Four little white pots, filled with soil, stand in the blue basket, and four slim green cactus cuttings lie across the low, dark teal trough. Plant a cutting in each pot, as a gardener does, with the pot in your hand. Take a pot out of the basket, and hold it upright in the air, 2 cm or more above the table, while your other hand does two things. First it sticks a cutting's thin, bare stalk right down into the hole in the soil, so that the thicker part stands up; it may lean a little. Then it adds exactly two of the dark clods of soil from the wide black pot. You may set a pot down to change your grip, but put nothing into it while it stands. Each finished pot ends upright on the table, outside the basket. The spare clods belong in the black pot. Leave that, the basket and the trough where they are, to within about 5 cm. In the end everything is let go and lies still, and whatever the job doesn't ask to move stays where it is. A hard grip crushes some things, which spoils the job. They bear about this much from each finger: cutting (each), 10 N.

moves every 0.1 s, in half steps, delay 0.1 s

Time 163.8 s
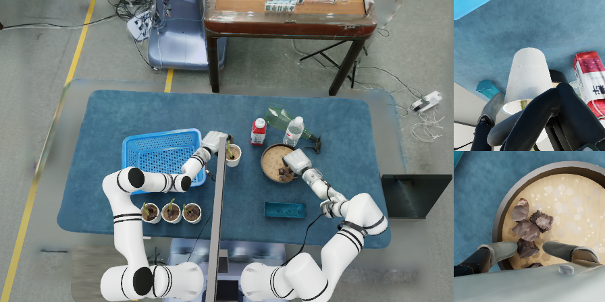C568 R561815352488599493447499585032e593714283 L495791362561578483528499596070e426700306

R523472529501516498500
R540486551498528499500
R534494545499526502500
R525498530500516500500
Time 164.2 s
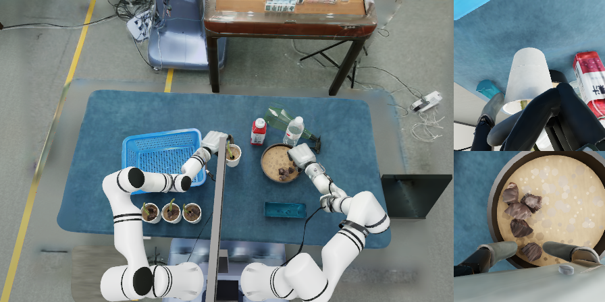C568 R566810358488599495457499590032e593711283 L495791362561578483528499596070e426700306

R509502511500508500500
R503500507
hold
hold
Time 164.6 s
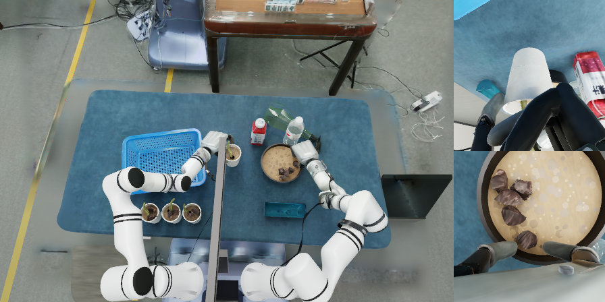C568 R568811361488599496462499593032e592712284 L495791362561578483528499596070e426700306

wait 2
R500504500
R500512500
R501516498
R502512497
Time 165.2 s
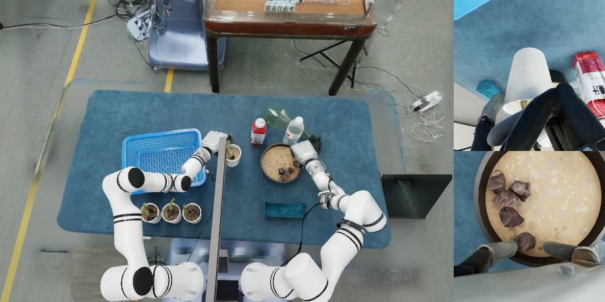C568 R568812361487599496462499593032e592713284 L495791362561578483528499596070e426700306

R502512497
R503514500
R504518498
R504514498
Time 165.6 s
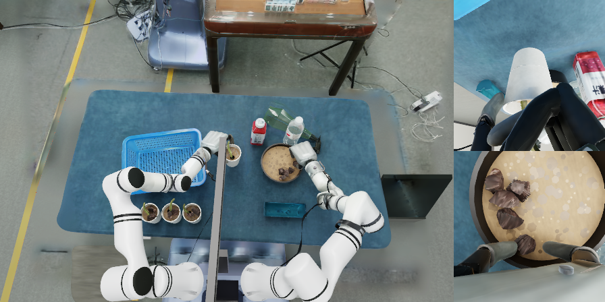C568 R568814361487599496462499593032e591715284 L495791362561578483528499596070e426700306

R504514495
R502516497
R502518497
R504514498
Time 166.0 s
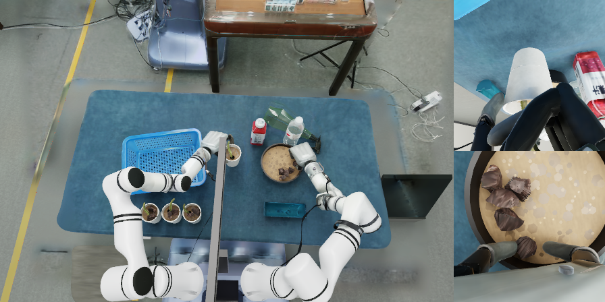C568 R568816361487599496462499593032e591718284 L495791362561578483528499596070e426700306

R504508498
R504504498
R502502497
R504502498
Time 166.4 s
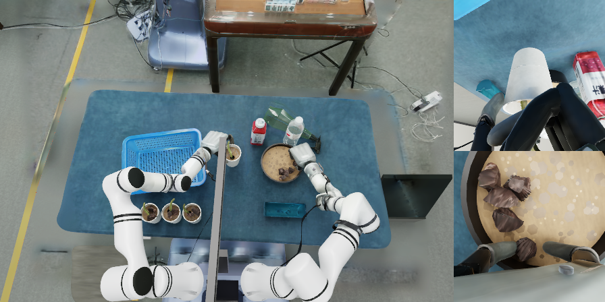C568 R568818361487599496462499593032e590719285 L495791362561578483528499596070e426700306

R504502498
hold
hold
hold
R500502500500500500486
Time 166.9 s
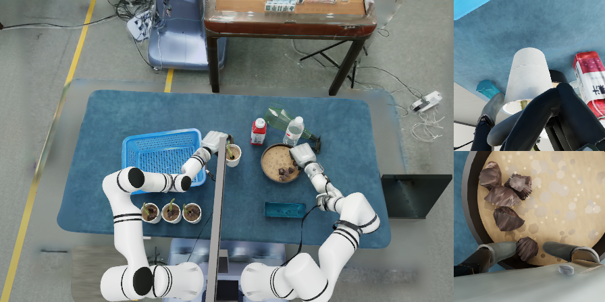C568 R568818361487599496462499593032e590719284 L495791362561578483528499596070e426700306

R500504500500500500486
R500506500499500502481
R500506500500500500488
R501506498501500498483
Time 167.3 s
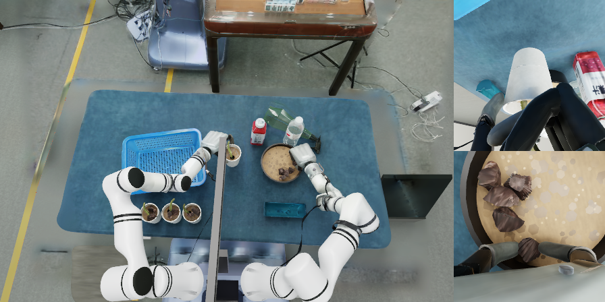C568 R568819361487599496462499593022e590720284 L495791362561578483528499596070e426700306

R498504499500500500483
R500504497497500500483
R500504497
R500486497
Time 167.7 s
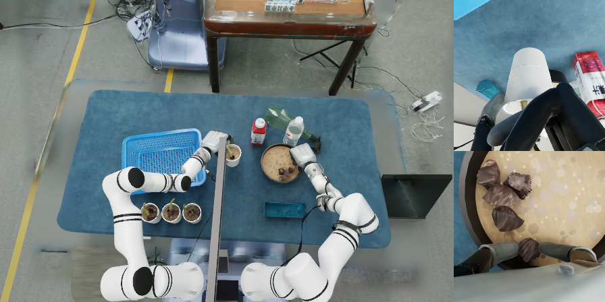C568 R568819361487599496463499593022e590719284 L495791362561578483528499596070e426700306

R500468497
R499444502500522500490
R496430505502542501490
R489438502500562507490
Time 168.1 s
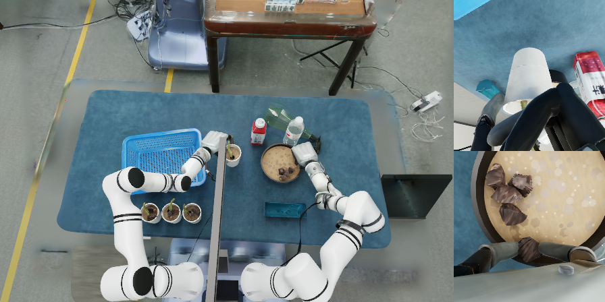C568 R569812361489599497470500595022e590713285 L495791362561578483528499596070e426700306

R496450502499570504490
R498460496499574502490
R499462494499572502490
R492472497500550503490
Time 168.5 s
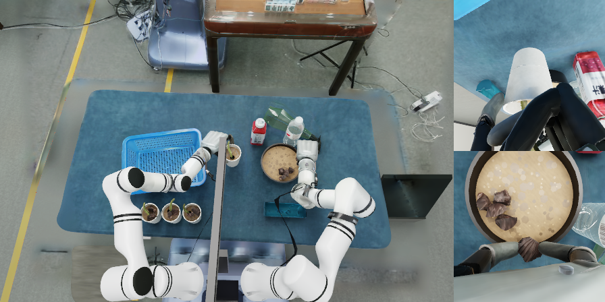C568 R569802361487599503516499599022e582706294 L495791362561578483528499596070e426700306

R496480499502532501490
R497492500500516500490
R496496502
hold
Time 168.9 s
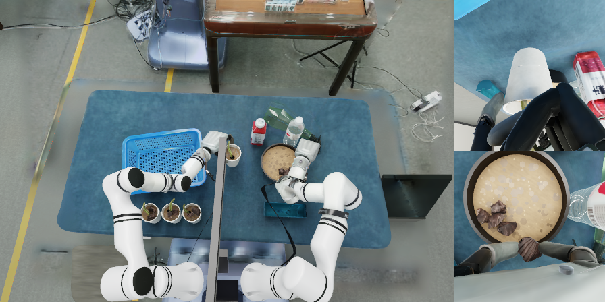C568 R568799361487599506536499593022e575706298 L495791362561578483528499596070e426700306

hold
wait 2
R485490497500498503490
R473482493503496507490
R441460487504494515490 L517500497
